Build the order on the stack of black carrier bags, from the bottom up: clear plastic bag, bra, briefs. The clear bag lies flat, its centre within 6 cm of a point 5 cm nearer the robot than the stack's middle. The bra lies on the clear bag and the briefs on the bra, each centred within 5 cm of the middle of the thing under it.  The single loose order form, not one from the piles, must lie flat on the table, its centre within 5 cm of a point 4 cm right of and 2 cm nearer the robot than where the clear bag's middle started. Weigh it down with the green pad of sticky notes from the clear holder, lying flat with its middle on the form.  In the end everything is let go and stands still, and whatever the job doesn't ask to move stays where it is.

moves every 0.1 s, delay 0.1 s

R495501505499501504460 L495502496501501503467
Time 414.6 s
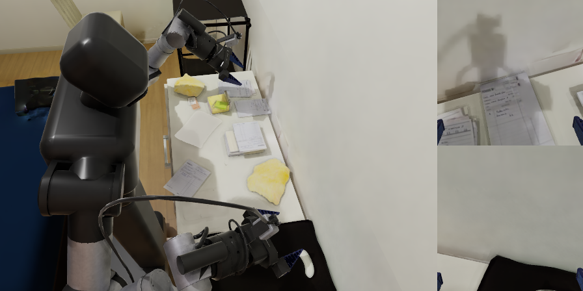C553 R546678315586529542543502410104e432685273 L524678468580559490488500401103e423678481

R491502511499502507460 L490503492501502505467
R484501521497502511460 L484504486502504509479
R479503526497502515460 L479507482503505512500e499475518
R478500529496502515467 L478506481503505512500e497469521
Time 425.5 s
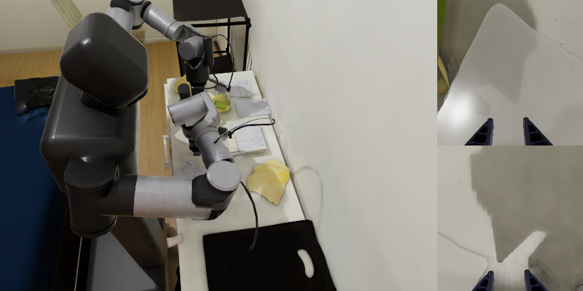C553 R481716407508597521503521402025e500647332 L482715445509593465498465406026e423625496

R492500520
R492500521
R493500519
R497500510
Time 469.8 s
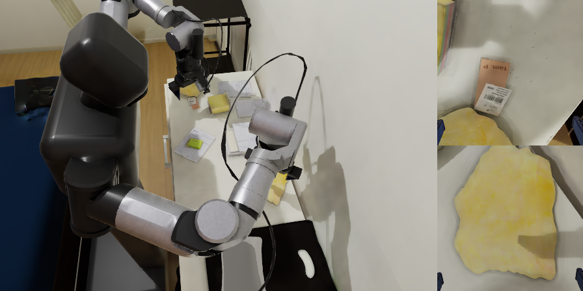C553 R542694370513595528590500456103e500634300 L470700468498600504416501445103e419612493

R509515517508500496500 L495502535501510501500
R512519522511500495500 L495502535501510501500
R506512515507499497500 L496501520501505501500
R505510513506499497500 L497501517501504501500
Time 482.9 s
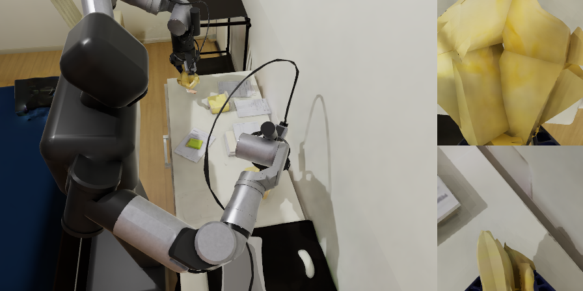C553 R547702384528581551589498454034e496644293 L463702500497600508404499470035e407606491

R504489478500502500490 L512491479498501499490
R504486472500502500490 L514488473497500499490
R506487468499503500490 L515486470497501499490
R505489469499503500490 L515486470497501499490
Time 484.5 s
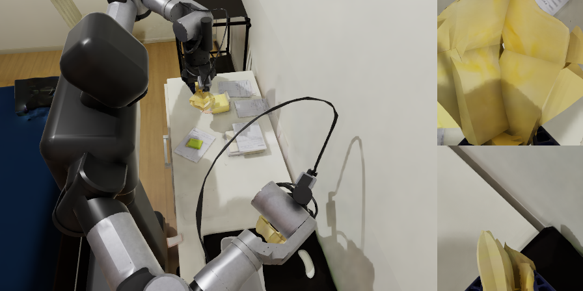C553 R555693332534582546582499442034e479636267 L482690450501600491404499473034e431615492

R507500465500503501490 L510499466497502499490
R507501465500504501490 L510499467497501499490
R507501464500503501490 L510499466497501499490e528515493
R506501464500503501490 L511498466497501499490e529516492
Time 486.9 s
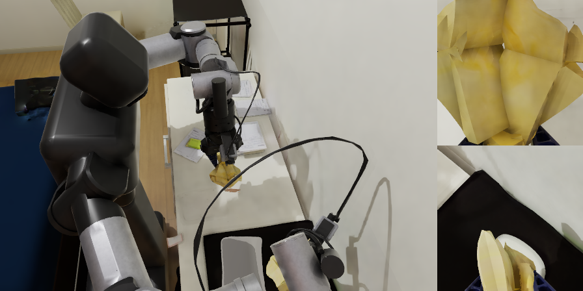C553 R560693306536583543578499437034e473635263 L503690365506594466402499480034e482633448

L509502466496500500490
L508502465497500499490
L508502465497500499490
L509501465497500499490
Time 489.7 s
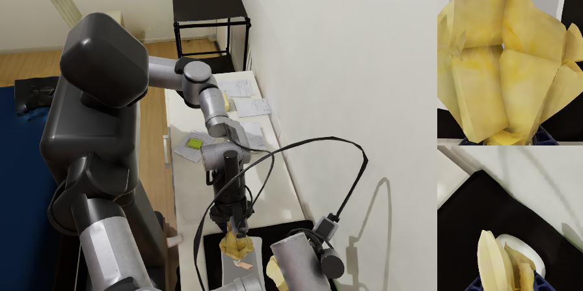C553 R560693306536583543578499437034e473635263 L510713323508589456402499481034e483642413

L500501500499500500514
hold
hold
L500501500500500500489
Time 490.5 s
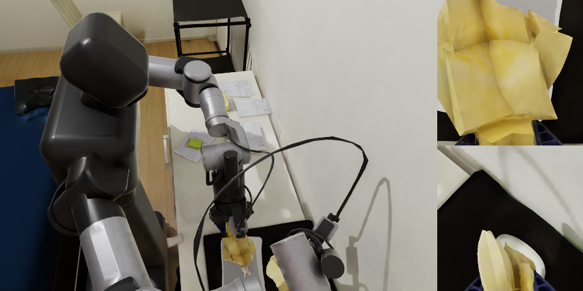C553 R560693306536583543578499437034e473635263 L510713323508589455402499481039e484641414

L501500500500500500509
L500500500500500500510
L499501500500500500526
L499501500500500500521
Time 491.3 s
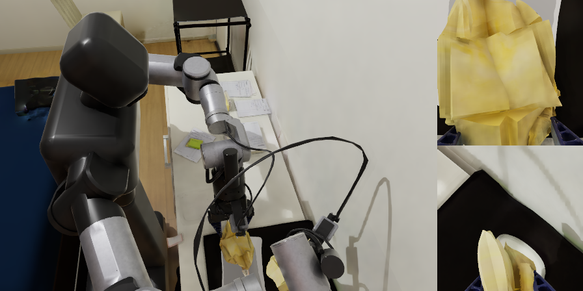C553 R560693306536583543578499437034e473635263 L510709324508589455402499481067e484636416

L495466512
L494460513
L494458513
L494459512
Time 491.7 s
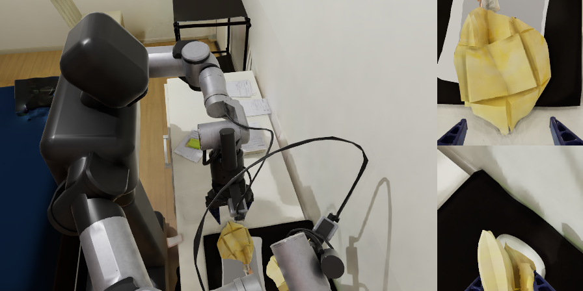C553 R560693306536583543578499437034e473635263 L508692331508589455402499481067e485628421

L496476507
L499492501
hold
hold
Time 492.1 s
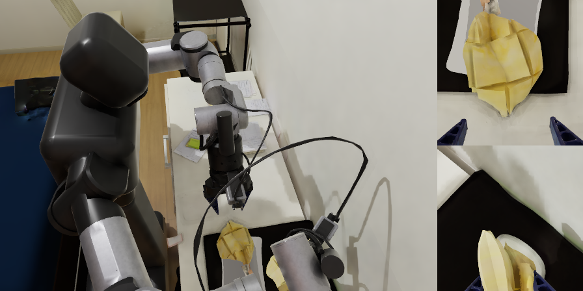C553 R560693306536583543578499437034e473635263 L508688331509589455402500481067e484624424

hold
hold
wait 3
L501506498500500500537
L502512496499500500537
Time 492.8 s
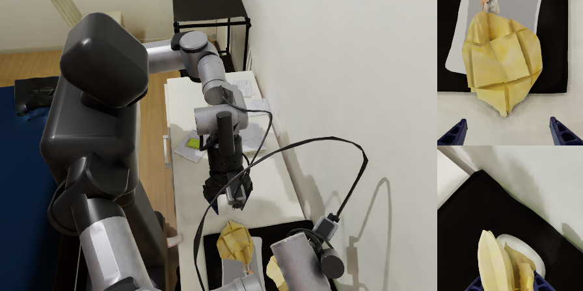C553 R560693306536583543578499437034e473635263 L508690331508589455402499481089e485626423

L504522493498500500523
L506528492497500500506
L506531491497500500500
L506530492497500499500
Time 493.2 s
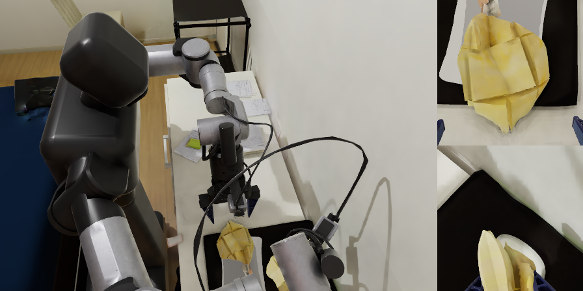C553 R560693306536583543578499437034e473635263 L510699328509587452402499481103e485631422

L504526493
L502522494
L502519494
L502519494
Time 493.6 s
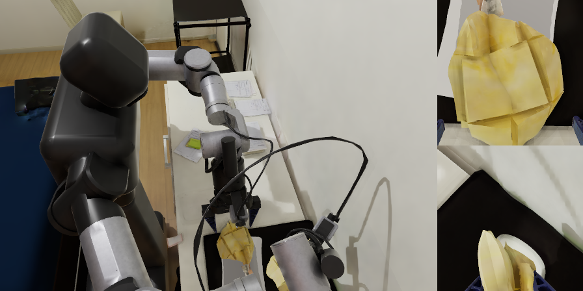C553 R560693306536583543578499437034e473635263 L511708325509586451402500481103e485637419

L502516495
L501513497
L501511498
L500510498
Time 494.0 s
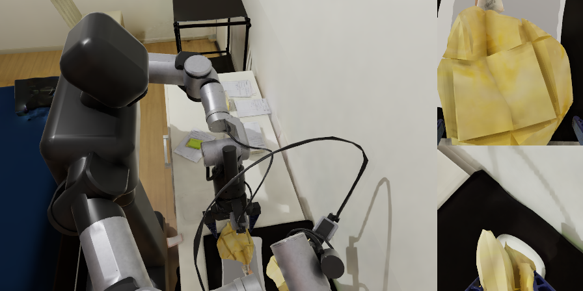C553 R560693306536583543578499437034e473635263 L511714323509586451402500481103e484640417

L500506498500500500460
L501503499500500500460
L501501500500500500460
L500500500500500500460
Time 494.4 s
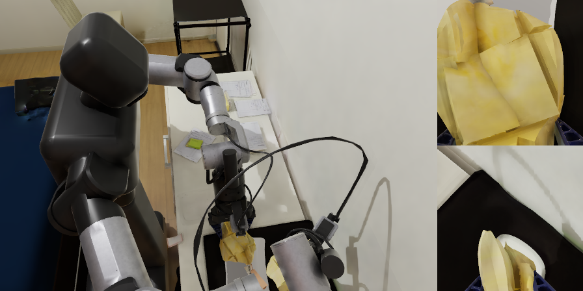C553 R560693306536583543578499437034e473635263 L511715323509587451402500481061e484641416

L500500500500500500460
L500500500500500500460
L500500500500500500460
L500500500500500500460
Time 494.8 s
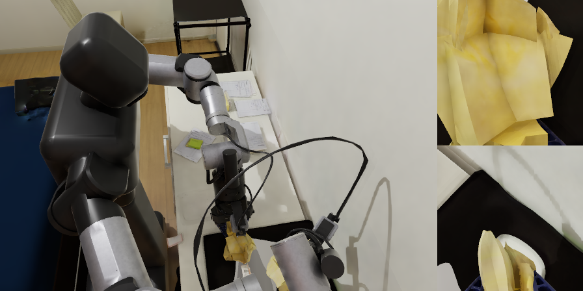C553 R560693306536583543578499437034e473635263 L511715323509587451402500481041e484641416

L500500500500500500460
L500497500
L500494500
L502489495497500500490
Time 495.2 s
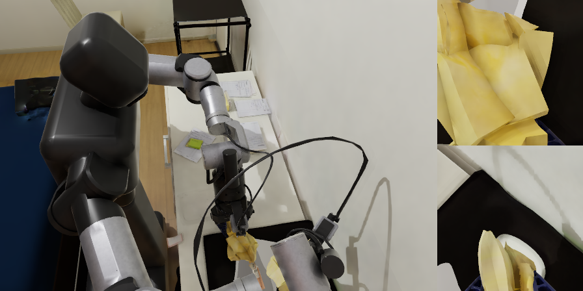C553 R560693306536583543578499437034e473635263 L511714323509587451402499481040e484640416

L504485491494500499490
L506489487495500499464
L506495486498500499464
L504497490499500500464
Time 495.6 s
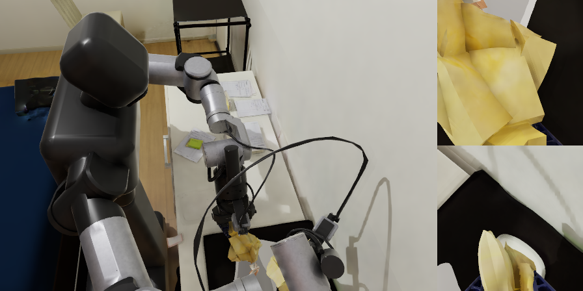C553 R560693306536583543578499437034e473635263 L513711319510584447402499481037e484640416

L505499492
L505503492e498497489
L503503492e498496489
L504502496
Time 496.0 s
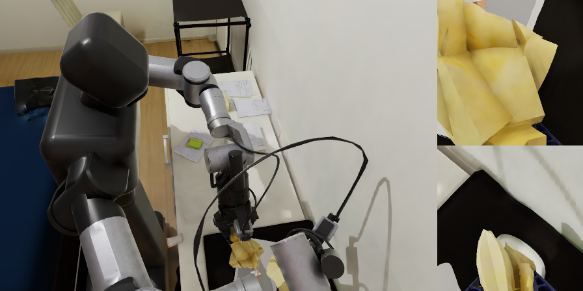C553 R560693306536583543578499437034e473635263 L514712316509584446402499481037e483640412

L503502497
L502503497
L501505498
L501506498
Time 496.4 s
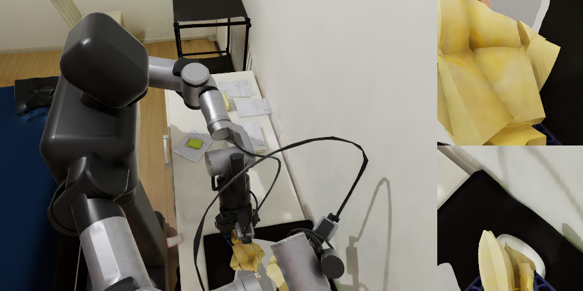C553 R560693306536583543578499437034e473635263 L514713315510584446402499481037e483641410

L501505498
L501502499
hold
hold
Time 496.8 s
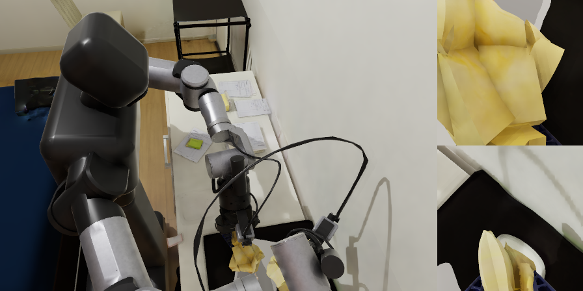C553 R560693306536583543578499437034e473635263 L515714314509584446402499481036e482641409

hold
hold
hold
hold
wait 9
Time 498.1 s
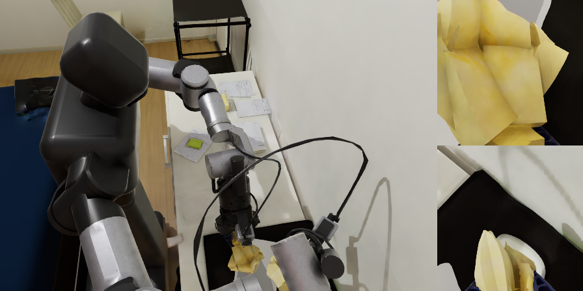C553 R560693306536583543578499437034e473635263 L515714314510584446402499481034e482641409

hold
hold
hold
hold
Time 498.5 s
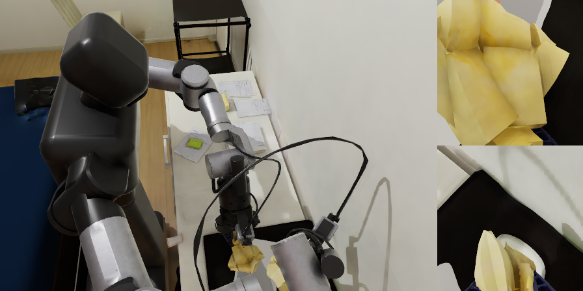C553 R560693306536583543578499437034e473635263 L515714314510584446402499481032e482641409

hold
hold
hold
hold
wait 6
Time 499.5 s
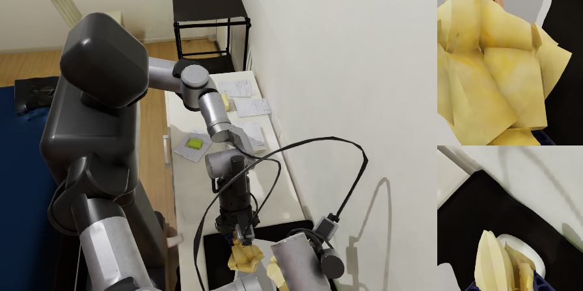C553 R560693306536583543578499437034e473635263 L515714314510584446402499481028e482641409

hold
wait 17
R501497498 L501497500499500500490
R501494496 L501493501498500499490
R502491495 L503488501495500499490
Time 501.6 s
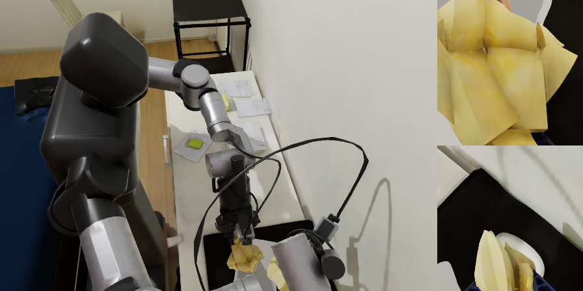C553 R560692305535583543578499437034e474634263 L515713315510583445402500481028e483641411

R503490494 L504485501494500499490
R503490493 L510490501496500500490
R502491494 L512495500
R502493496 L509499500
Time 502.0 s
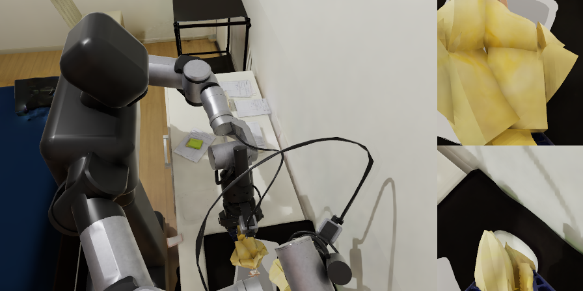C553 R561690303535583543578499437034e474634263 L519709315511580441402499482028e483641414

R502493496 L506503499
R502493496 L505506498
R502493496 L505506499
R501495498 L503503499
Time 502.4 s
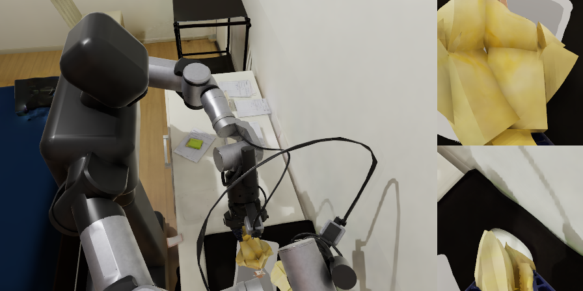C553 R561688301535583543578499437034e474633263 L522711315511580441402499481028e483642412

R501495498 L501503499e500496497
R501495498 L500504499e500496497
R502494497 L502505500
R501495497 L501505499
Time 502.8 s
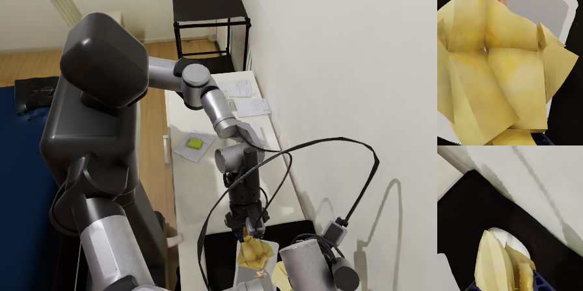C553 R561687301535583543578499437034e474633264 L522712315511580441402499481027e483642411

R501495498 L500505498
R501496499 L500503499
R501497499
R500498499
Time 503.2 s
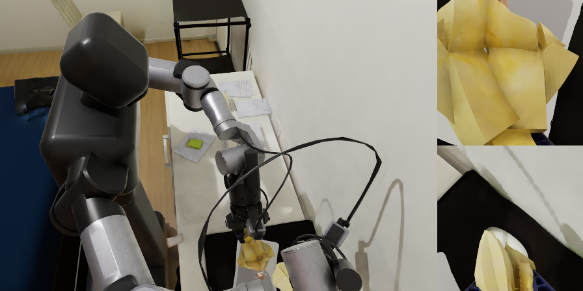C553 R562686300535583543578499437034e475632264 L522714315511580441402499481027e483643410

R500498500
R501498500
hold
hold
hold
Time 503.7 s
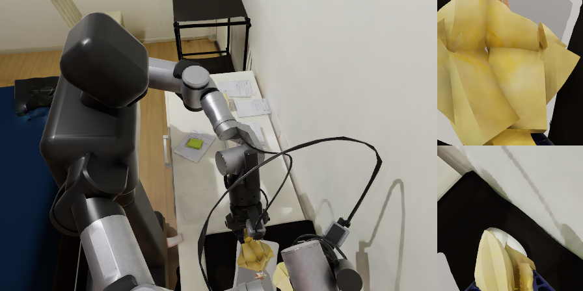C553 R562685300536583543578499437034e475632264 L522714315510580441402499481027e482643410

hold
L500501500500500500514
hold
hold
L500501500500500500490
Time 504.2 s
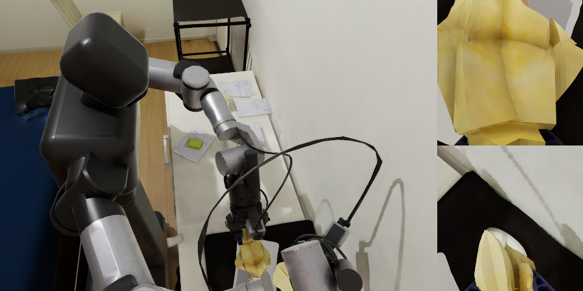C553 R562685300536583543578499437034e475632264 L522714314510580440402499481040e482643410

L500501500500500500493
hold
L500501500500500500507
L500501500500500500507
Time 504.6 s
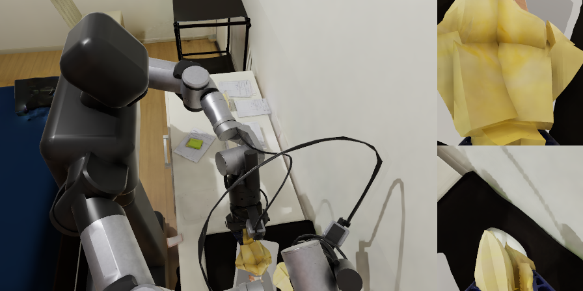C553 R562685300536583543578499437034e475632264 L522714314510580440402499481037e482643410

L500501500500500499520
L500501500500500499516
L500501500500500500540
L501500501500500500533e500494499
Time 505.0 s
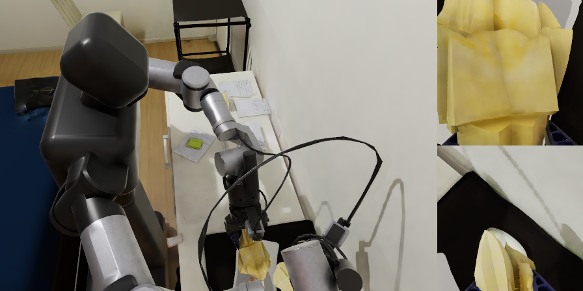C553 R562685300536583543578499437034e475632264 L522714314511580440402500481068e483642410

L499495502500500500520e502490502
L500489504
L497481507
L495475511
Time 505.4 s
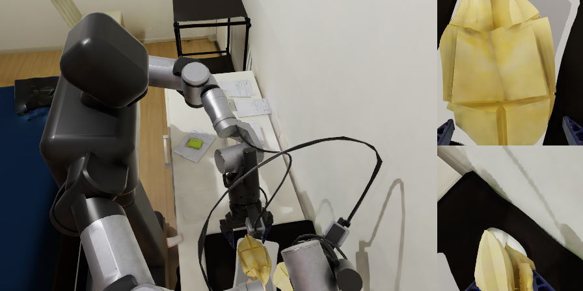C553 R562685300536583543578499437034e475632264 L521711316511580441402499481087e483638413

L493465515
L490460517
L490458517
L489460516
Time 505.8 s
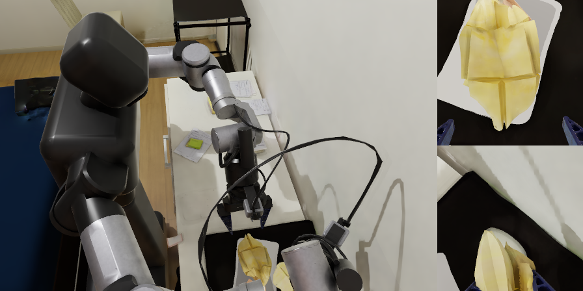C553 R562685300536583543578499437034e475632264 L519693324511580441402500481087e485629422

L493476509
L496493502
L497501500
L498501500
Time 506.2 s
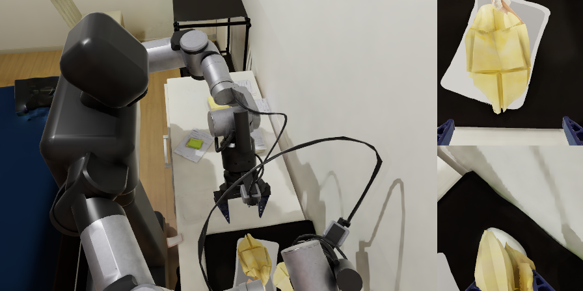C553 R562685300536583543578499437034e475632264 L518689326511579440402500481087e485625426

L498501500
L498501500
hold
hold
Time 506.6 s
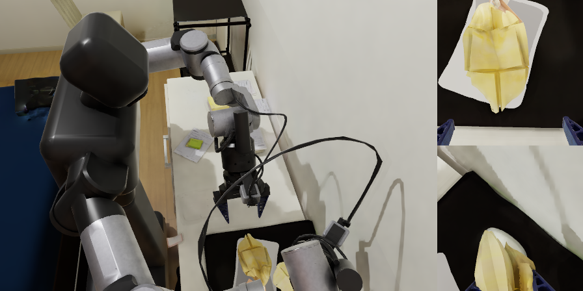C553 R562685300536583543578499437034e474632263 L517689326511580440402500481087e485624426

hold
R496502501500504500490 L499499504500499500500
R492503502500508500490 L497499509501499500500
R485506502500513500490 L495498517502499500500
R481508504500517500490 L493497522502498501500
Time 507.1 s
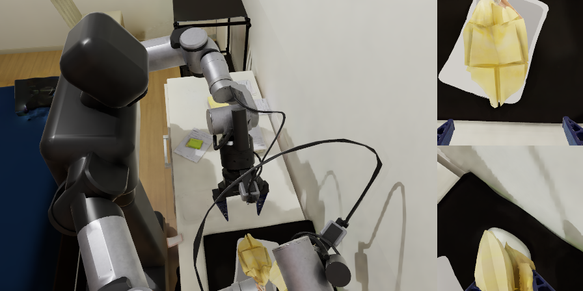C553 R559686301541582539569500428034e470629261 L516689329511580441402499480087e484623430

R477510505499517500490 L493497524502497500500
R477510506499517500490 L493498524
R476512506499517501490 L492498523502499500500
R476512507500517501490 L492498524502498501500
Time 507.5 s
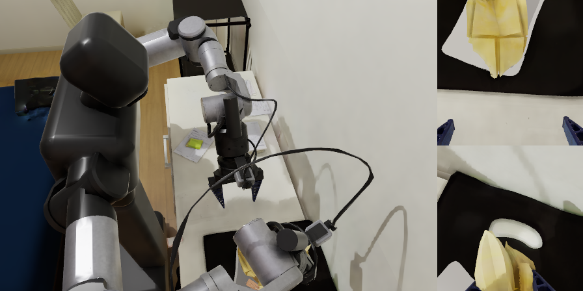C553 R551689303551582526546499411034e461622257 L514687339513581443403499476087e483620438

R479512506500517501490 L492498524502498501500e496499521
R481513505499517501490 L493497524502497500500e495500521
R482516505499512501490 L492497523
R483517506500507500490 L491497523501498500500
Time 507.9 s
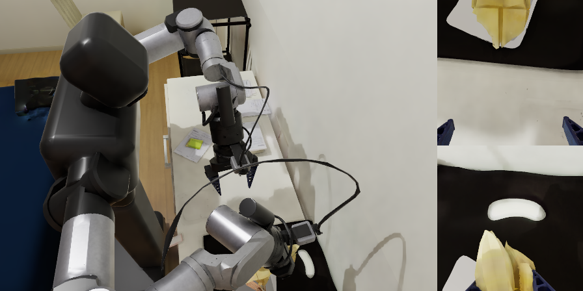C553 R544695305556582512523499403034e459619256 L511686350515583446404499472087e481618447

R489512503500504501490 L495499514
R492513502 L495500512502499501500
R495514501 L496499514
R493516501 L496498515
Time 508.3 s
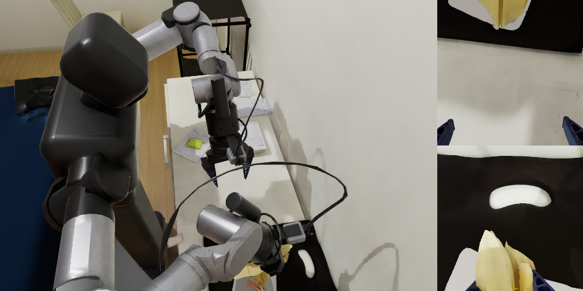C553 R542699305556582510521499402034e459620256 L509685355515584448405499470087e479617451

R495510501 L497499508
R496509501 L497500507501499500500
R497509501 L497499507
R497509501 L498499508
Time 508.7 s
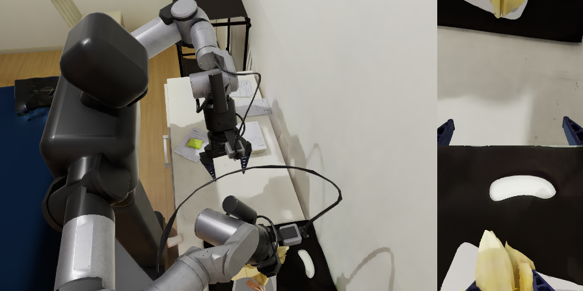C553 R541702305555583510521498402034e459622256 L508685359516584448405499469087e477616455

R497508501 L498500506
R497507501 L498500506501499500500
R497508501 L498500506
R497507501 L499499506
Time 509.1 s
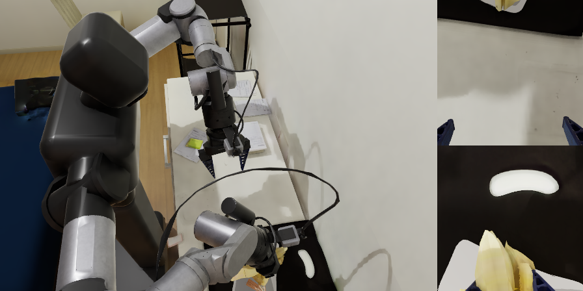C553 R540705306556583510521498402034e460623256 L507684361517585449405499468087e476615457

R497506500 L499499505
R498505500 L499500502
R498504500
R498503500
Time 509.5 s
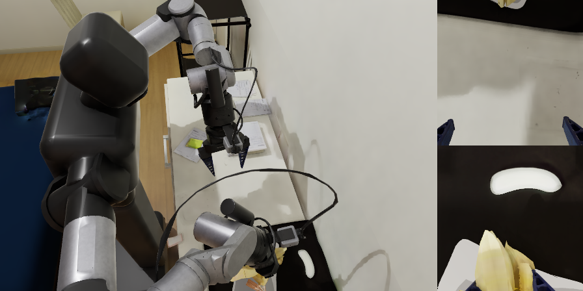C553 R540705306556582511521499402034e460624256 L507684362517585449405499468087e476615457

R498502500
R498502500
R498502500
R498502499
R498502500
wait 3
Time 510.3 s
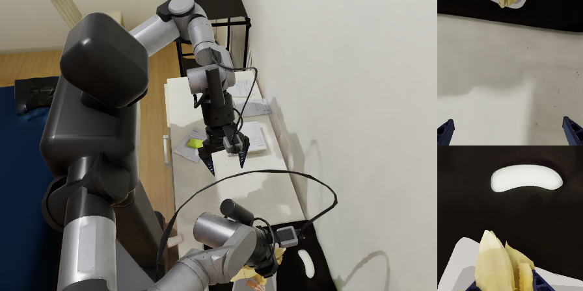C553 R540706306555583511521499402034e460624256 L507684362517585449405499468087e476615457

hold
R500500499500500500514
R500500499500500500506
hold
hold
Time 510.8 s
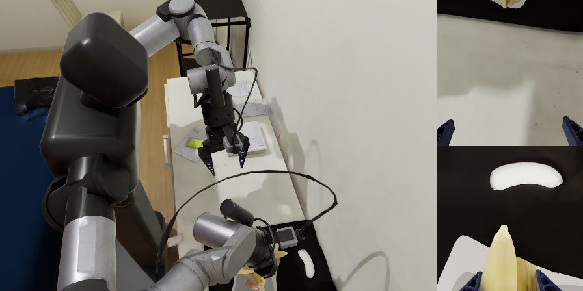C553 R539706306555583511521499402040e460624256 L507684362517585449405499468087e476615457

hold
hold
hold
R501499500500500500518
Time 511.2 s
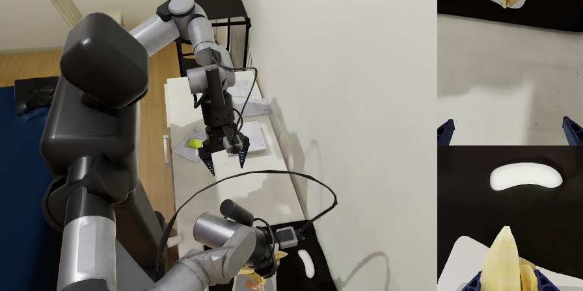C553 R540706306555583511521499402040e460624256 L507684362517585449405499468087e476615457

R501499500500500500518
R501499500500500500511
R500500501
hold
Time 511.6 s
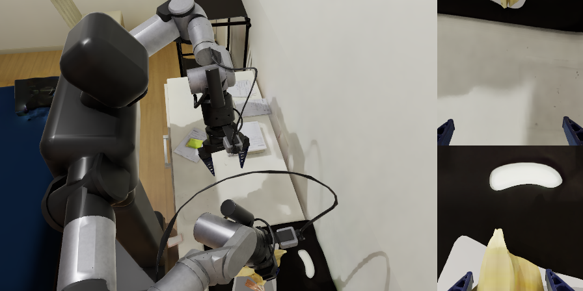C553 R540706305555583511521499402057e460624256 L507684362517585449405499468087e476615457

hold
hold
R500499500500500499540
R500499500500500499540
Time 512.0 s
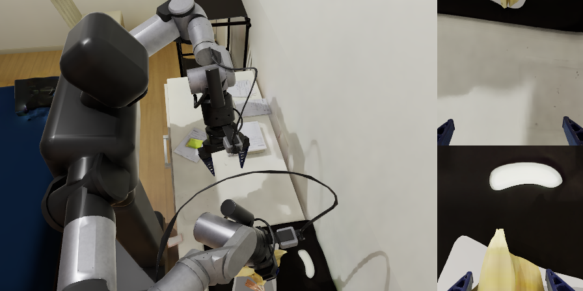C553 R540706306555583511521499402071e460624256 L507684362517585449405499468087e476615457

R500500500500500500532
R500500500500500500513
hold
hold
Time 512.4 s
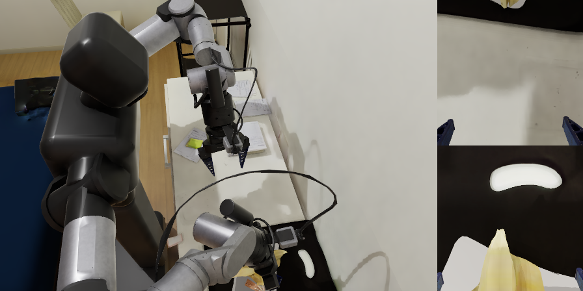C553 R540706306555583511521499402103e459623256 L507684362517585449405499468087e476615457

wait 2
R501494500
R501487500
R500476500
R499470499
